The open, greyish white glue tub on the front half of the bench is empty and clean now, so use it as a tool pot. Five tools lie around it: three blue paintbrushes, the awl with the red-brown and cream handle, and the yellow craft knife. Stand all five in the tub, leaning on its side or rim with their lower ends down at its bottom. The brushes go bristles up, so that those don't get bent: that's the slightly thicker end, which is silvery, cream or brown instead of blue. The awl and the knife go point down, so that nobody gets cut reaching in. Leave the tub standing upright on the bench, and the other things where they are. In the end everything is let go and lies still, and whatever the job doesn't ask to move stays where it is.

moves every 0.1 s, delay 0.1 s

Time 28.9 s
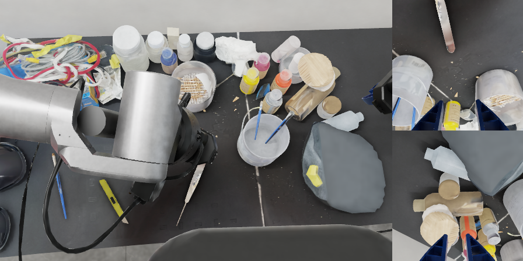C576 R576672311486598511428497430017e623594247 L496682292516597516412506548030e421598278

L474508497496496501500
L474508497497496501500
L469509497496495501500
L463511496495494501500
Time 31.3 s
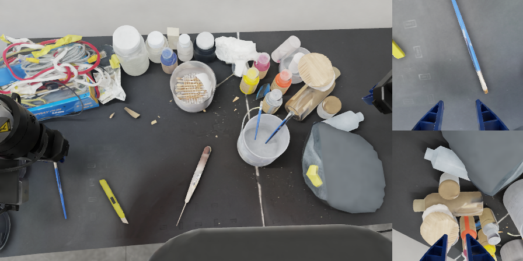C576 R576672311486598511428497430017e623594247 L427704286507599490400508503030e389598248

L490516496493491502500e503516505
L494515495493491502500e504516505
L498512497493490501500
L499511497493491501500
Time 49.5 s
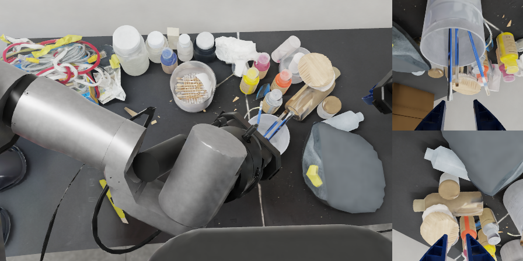C576 R576672311486598511428497430017e623594247 L524673293536584539424502565035e437604283

L476509496494494501500
L477508496494494501500e483493496
L470510494493493501500e477493494
L464512496492492501500
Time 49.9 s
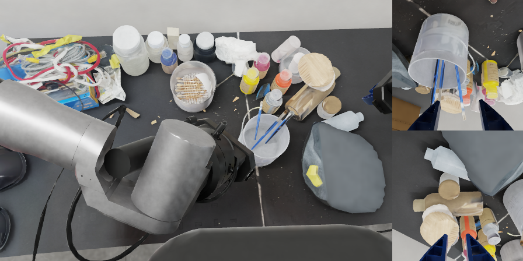C576 R576672311486598511428497430017e623594247 L513677291532588534419507558036e428603280

L477509496494495501500
L476509496494494501500
L471510494492493501500
L464513494491491501500
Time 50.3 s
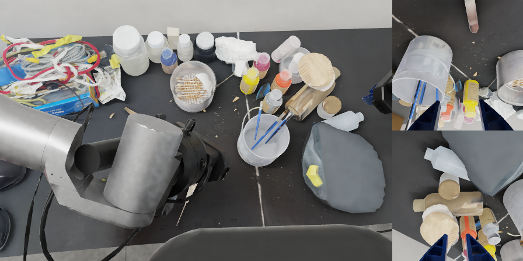C576 R576672311486598511428497430017e623594247 L502681288529592528414512549036e419602277

L476509496494494501500
L476509495494495501500
L471511494493493501500
L464513493491491502500
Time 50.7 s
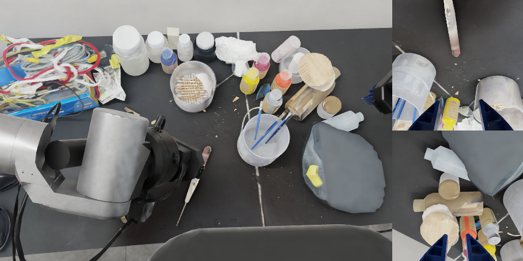C576 R576672311486598511428497430017e623594247 L491685286525594522409515539036e410602271

L476509494494495501500
L476509496494494501500
L470511495492493501500
L464513495491491501500e476501478
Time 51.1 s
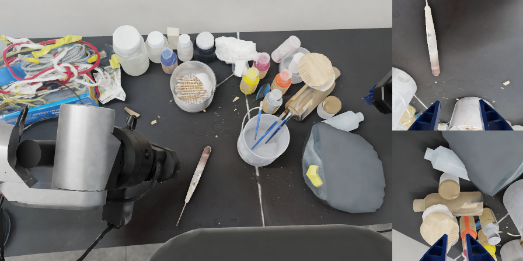C576 R576672311486598511428497430017e623594247 L480689283523596513406518530036e402601265

L476509497494493501500e484503484
L477509496494493501500
L471511495493493501500
L463514495491491502500
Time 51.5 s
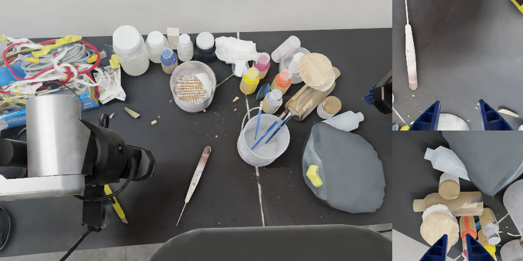C576 R576672311486598511428497430017e623594247 L469693281521598506404520519036e396600259

L477510496494494501500
L479512496493492501500
L474516493490490501500
L476514496492491502500
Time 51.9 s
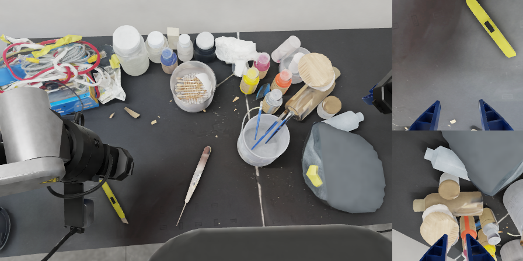C576 R576672311486598511428497430017e623594247 L460697279520598499402520509036e393600254

L482514496491491502500
L483517494488489501500
L484519494486487502500
L488518494486487503500
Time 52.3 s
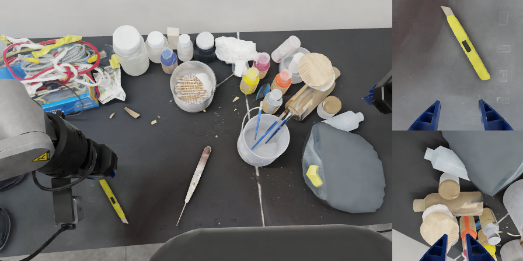C576 R576672311486598511428497430017e623594247 L452704277520597485402518488036e393602254

L493515495486487502500e507519506
L495514495486487502500e507520506
L499512497486487502500
L500511498487487502500
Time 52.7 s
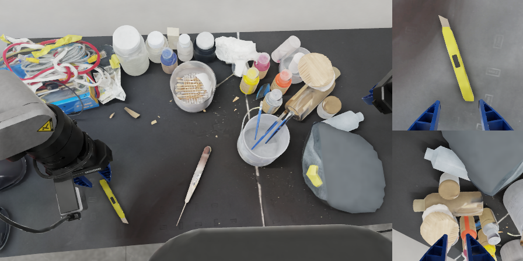C576 R576672311486598511428497430017e623594247 L450709275522593469406511468036e395608256

L500506499492492501500
L500506498493493501500
L501506498491492501500
L500507498491492501500
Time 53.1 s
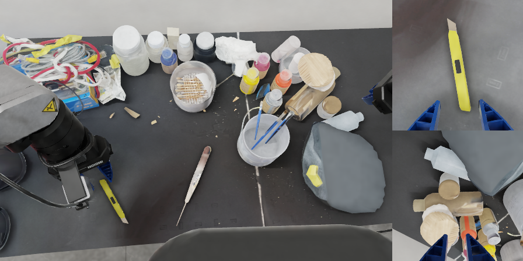C576 R576672311486598511428497430017e623594247 L450711274525589462410507457036e398612259

L500506498493494501500
L501506498495495501500
L501506498495495501500
L500505498496496501500
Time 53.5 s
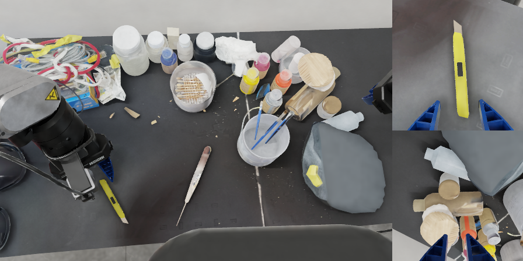C576 R576672311486598511428497430017e623594247 L451714274528586456414501448036e400615260

L500503498
L500501498
L500500498
L500500498
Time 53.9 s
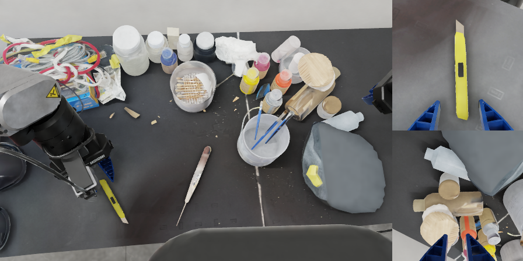C576 R576672311486598511428497430017e623594247 L450714274528585456415500447036e401616261

L500500498
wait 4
L502505496499500499492
L503509492499499499492
L502512494
L500512498
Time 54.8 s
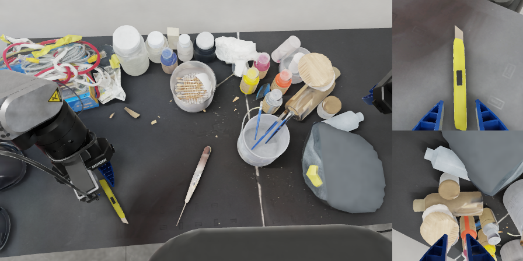C576 R576672311486598511428497430017e623594247 L451717271529584454416500446029e401618260

L500510501
L499509501
L500505501501500500472
L499502501501500500472
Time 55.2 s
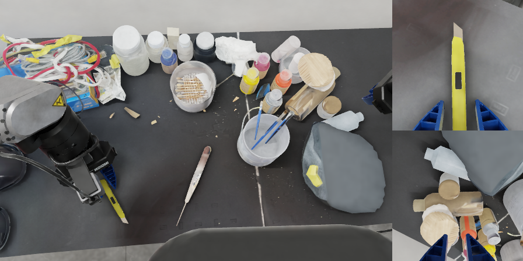C576 R576672311486598511428497430017e623594247 L451720271529584455416500446015e402620260

L500500501500500500486
L499500501500500500489
L499500501500500500489
L500500501501500500489
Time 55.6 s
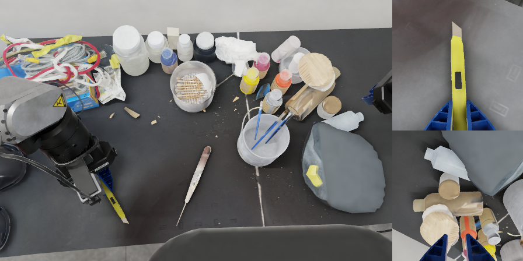C576 R576672311486598511428497430017e623594247 L452720271529584455416500446012e402620260

L503485502504504499490
L506470503508508498490
L517464509512511497490
L526466511514513496490
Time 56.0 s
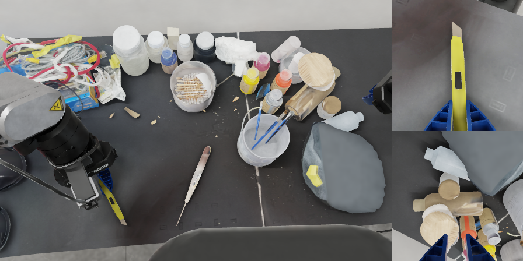C576 R576672311486598511428497430017e623594247 L453713271527587458412504452012e400615260

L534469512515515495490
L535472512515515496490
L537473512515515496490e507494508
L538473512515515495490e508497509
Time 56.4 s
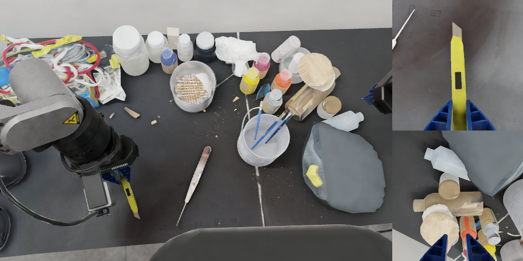C576 R576672311486598511428497430017e623594247 L467700277524594474404517476012e401608263

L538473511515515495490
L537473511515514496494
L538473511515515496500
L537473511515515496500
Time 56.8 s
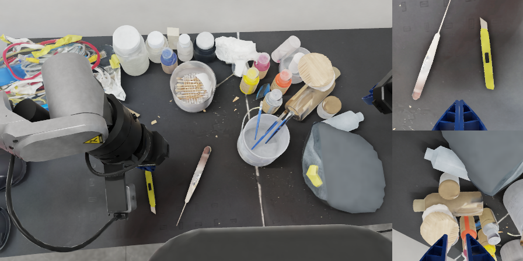C576 R576672311486598511428497430017e623594247 L482690282525596489403525500000e404606266

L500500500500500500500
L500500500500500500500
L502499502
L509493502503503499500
